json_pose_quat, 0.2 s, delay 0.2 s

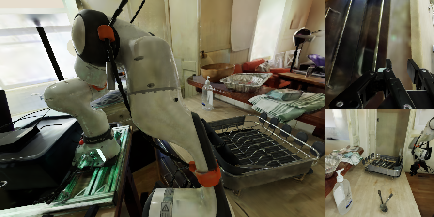R 353 -206 -15, 27 85 -46, 50 29 82, 30. Camera 286 -556 514, 5 90 -43, 99 -10 -11
{"arm": {"position": [0.353, -0.206, -0.015], "rotation": [0.025, -0.298, -0.802, -0.518], "gripper": 0.030}}

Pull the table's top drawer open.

{"arm": {"position": [0.377, -0.220, -0.074], "rotation": [0.016, -0.289, -0.763, -0.577]}}
